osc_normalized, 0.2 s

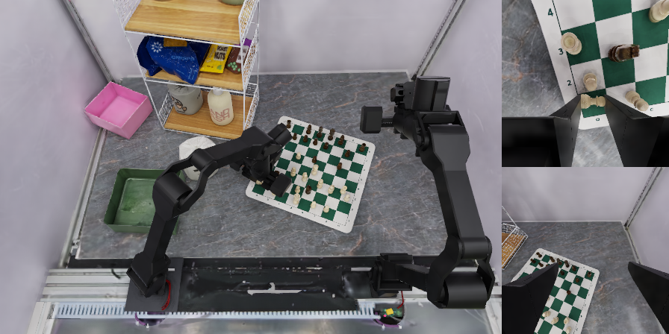R 352 -308 293, 78 -1 -63, 0 -100 2, 86. L 299 17 21, 4 -3 -100, -57 -82 0, 25. Camera -172 13 946, 49 3 -87, 1 -100 -3

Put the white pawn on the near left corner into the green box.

[0.000, 0.000, 0.000, 0.000, 0.000, 0.000, -1.00, -0.003, 0.000, 0.072, 0.000, 0.000, 0.000, 0.46]
